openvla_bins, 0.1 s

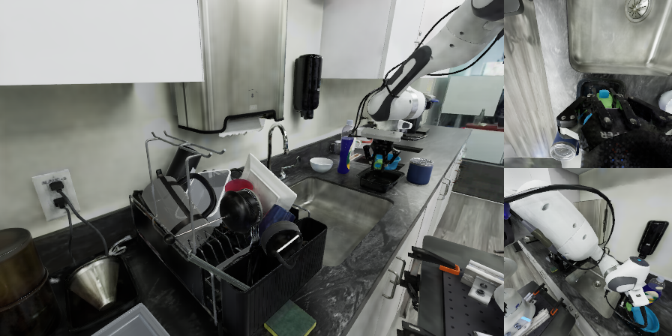R 528 1 1016, 2 93 37, -74 -23 63, 34. Camera 464, 0 -94 -35

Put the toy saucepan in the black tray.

128 130 130 128 130 129 0
